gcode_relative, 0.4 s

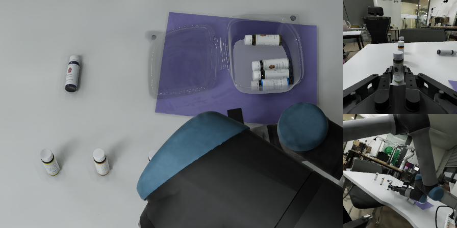R 571 -20 41, -8 97 -22, 100 8 0, 22. Camera 150 -34 1007, 48 0 -88, 1 -100 0

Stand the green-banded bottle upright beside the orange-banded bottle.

G91 G1 X0.2 Y-1.1 Z0.0 A0.2 B0.1 C0.4 S42.7
